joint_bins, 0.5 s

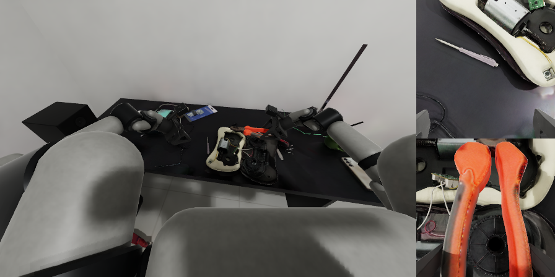R joints -11 51 -7 -110 8 25 -72, 541 -196 139, 17 67 -72, 97 -26 -1, 55. L joints -13 68 -14 -129 35 39 -41, 503 162 172, 31 -61 -73, -89 -46 1, 75. Torso joints 692. Base. Camera 64 59 591, 70 0 -71, 0 -100 0

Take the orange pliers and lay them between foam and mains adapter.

113 108 103 129 113 129 122 42 108 110 113 144 100 115 89 215 128 128 128 128
